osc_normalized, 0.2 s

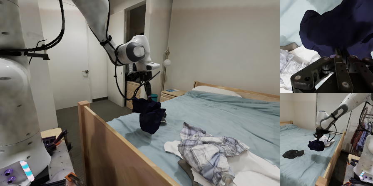R 558 -61 387, 19 -14 -97, 62 79 0, 9. Camera 82 -503 594, 64 72 -26, 75 -65 6

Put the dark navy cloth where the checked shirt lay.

[-0.017, 0.069, -0.100, 0.005, 0.005, -0.001, 1.00]
